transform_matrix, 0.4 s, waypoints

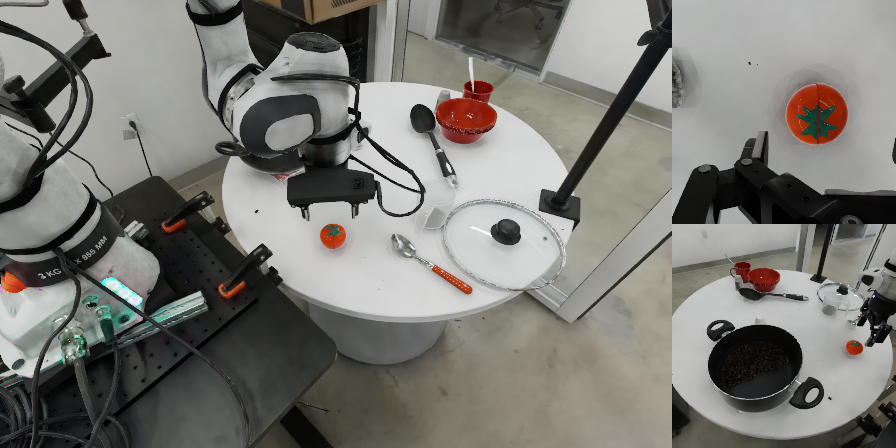R 368 -115 89, 1 1 -100, -72 69 -1, 88. Camera 58 -464 602, 45 48 -75, 70 -71 -4
matrix: -0.694 -0.720 0.015 0.368 -0.720 0.694 0.008 -0.115 -0.016 -0.005 -1.000 0.089; gripper: 0.088

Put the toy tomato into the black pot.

matrix: -0.696 -0.718 0.005 0.373 -0.719 0.696 -0.001 -0.116 -0.003 -0.005 -1.000 0.021
